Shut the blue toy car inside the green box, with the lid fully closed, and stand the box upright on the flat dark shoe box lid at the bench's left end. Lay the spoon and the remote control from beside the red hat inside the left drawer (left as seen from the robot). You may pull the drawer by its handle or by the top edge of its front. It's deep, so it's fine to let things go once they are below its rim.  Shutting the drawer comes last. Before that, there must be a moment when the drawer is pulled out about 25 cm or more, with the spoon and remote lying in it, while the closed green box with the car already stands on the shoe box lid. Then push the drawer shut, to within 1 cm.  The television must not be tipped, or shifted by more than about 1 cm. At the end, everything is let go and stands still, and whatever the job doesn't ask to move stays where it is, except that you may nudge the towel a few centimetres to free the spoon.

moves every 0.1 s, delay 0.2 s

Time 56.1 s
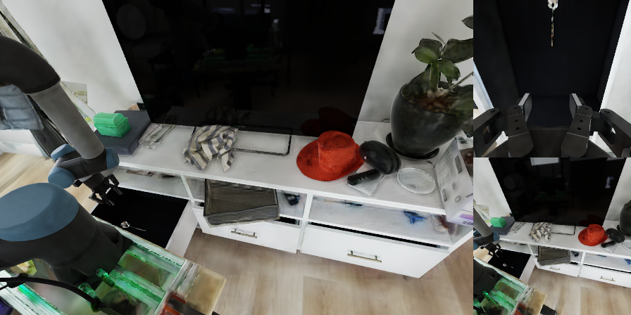C545 R344703403530595492530499595050

R556392499510539506500
R566397501512545507500
R576405500513549507500
R583411500513551508500
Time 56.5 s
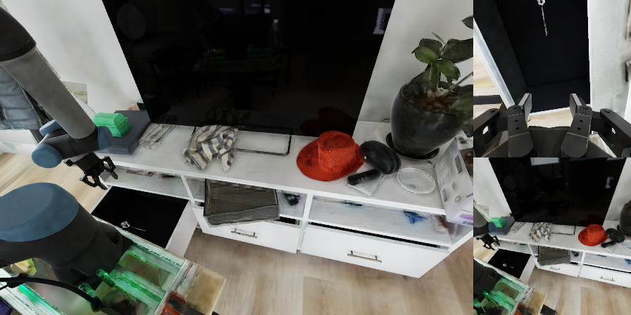C545 R353676403525596492548495587050

R592421497513550507500
R598430495512549507500
R605443491509544505500
R610454488507540504500
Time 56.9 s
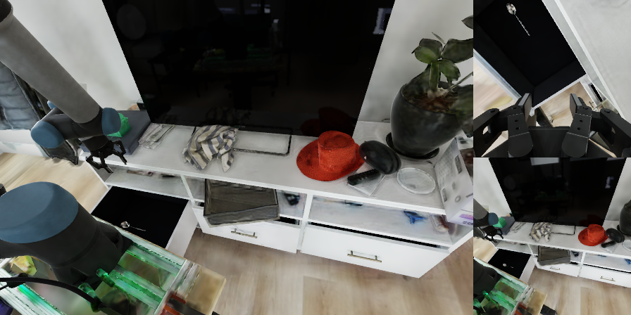C545 R373654403516599494580490560050

R614467485505536503500
R617478482504534502500
R619486480503532502500
R620492479502531502500
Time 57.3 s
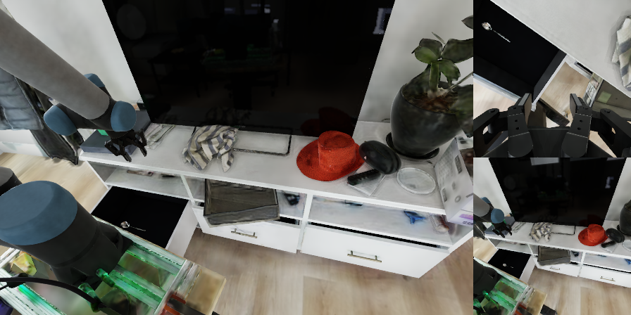C545 R399642401511599496596491528050

R620495478502530502500
R620496478502530502500
R621497479502530502500
R621497479502530502500
